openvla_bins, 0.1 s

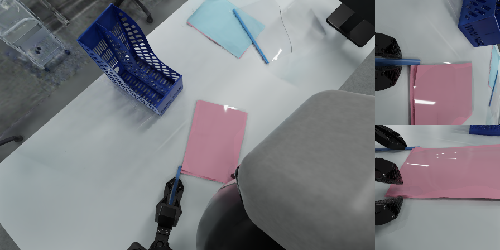R 187 201 817, -69 2 72, 70 29 66, 23. L -43 219 817, 18 -64 74, 97 25 -2, 12. Camera 860, 0 -22 -98

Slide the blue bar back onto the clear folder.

128 128 128 128 128 128 62 128 128 127 128 131 129 0
